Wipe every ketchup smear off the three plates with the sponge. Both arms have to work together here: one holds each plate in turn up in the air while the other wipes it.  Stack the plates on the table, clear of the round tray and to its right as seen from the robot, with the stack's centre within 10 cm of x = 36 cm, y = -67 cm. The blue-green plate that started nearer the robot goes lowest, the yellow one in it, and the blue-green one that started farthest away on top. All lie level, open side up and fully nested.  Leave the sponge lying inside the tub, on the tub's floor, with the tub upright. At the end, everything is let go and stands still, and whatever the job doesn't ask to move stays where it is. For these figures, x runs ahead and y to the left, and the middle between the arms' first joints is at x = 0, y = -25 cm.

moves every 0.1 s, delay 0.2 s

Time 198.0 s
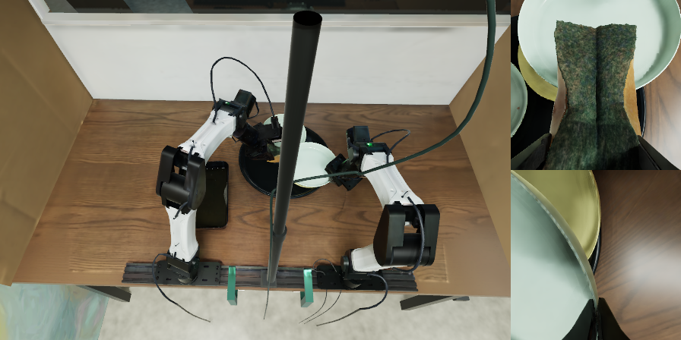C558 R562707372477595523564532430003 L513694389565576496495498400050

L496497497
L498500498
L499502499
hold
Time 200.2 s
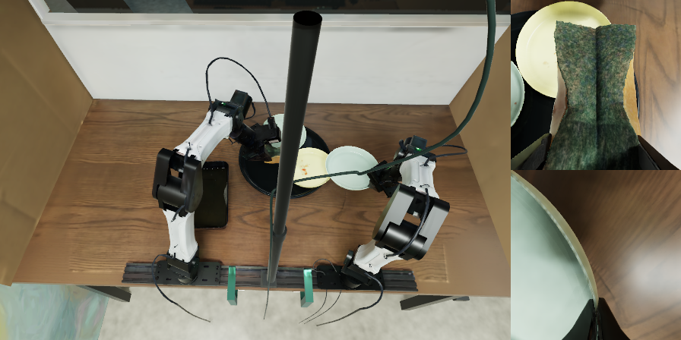C558 R599712369483595526550531419003 L511693388566575496496498400049

R531499504503502501497
R535500504503503501497
R543502503503505502497
R533502503503503502497
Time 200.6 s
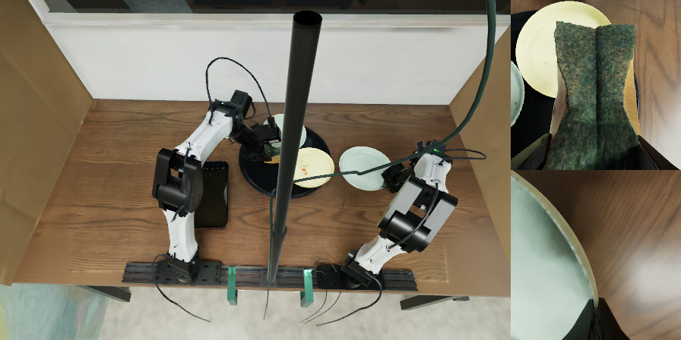C558 R611714369484595527547531417003 L511693388566575496496498400049

R528510503503502502497
R527518504503502501497
R531524504503503501497
R524518504503503501497
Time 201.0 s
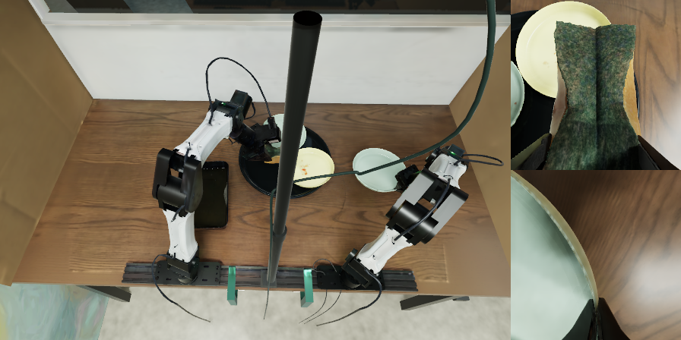C558 R621718369485595528543532416003 L511693388566575496496498400049

R515517504503502501497
R509516505504501501497
R505519503503501502497
R501522498501501504497
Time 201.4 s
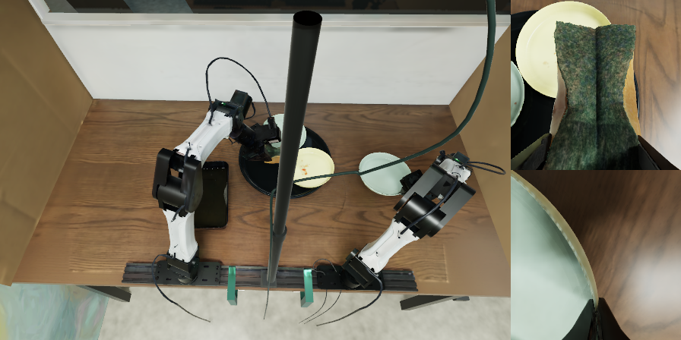C558 R628725370488595530543532416003 L511693388566575496496498400049

R498522496500501504497
R497519496500501504497
R497516496500501504497
R498515496500501504497
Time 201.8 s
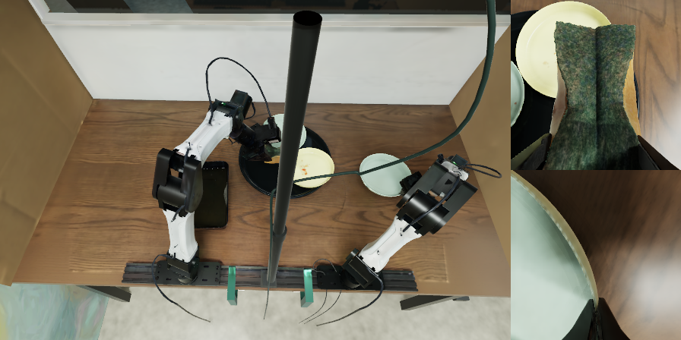C558 R629729370487595530543533416003 L511693388566575496496498400049

R498516496500501504497
R498516496501502503497
R497513496501502503497
R497510496500502504497
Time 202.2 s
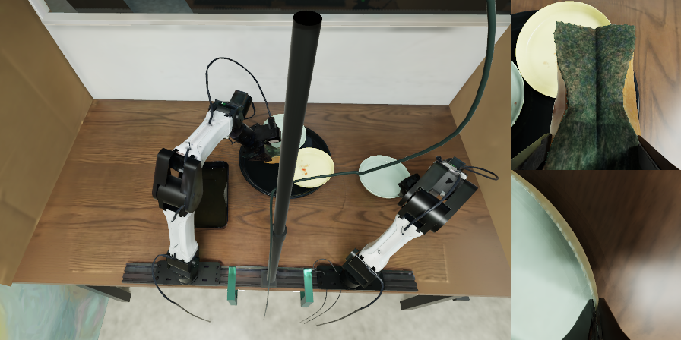C558 R629732370488594530543533416003 L511693388566575496496498400049

R497507496500502504497
R498507497500502504497
R498506497500502504497
R498506497501502504497
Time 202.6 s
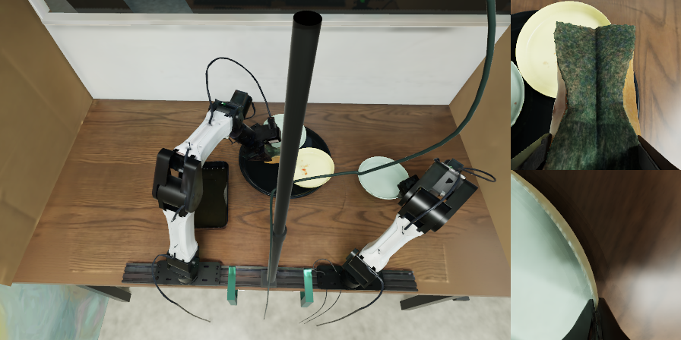C558 R629733370487595530543533416003 L511693388566575496496498400049

R498504498501501503497
R498503499
R498502500
R499502499
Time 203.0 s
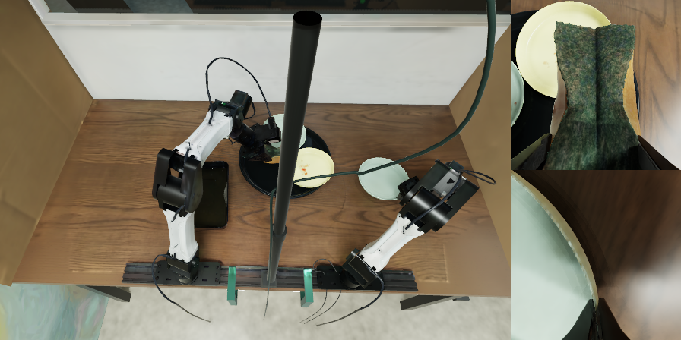C558 R628734369485594531541534415003 L511693388566575496496498400049

hold
hold
hold
hold
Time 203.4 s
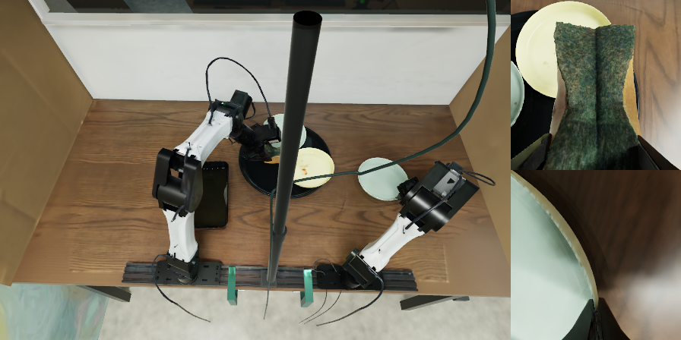C558 R628735369484594531541535415003 L511693388566575496496498400049

R500500500500500500525
R500500500500500500525
R500500500499500500517
hold
hold
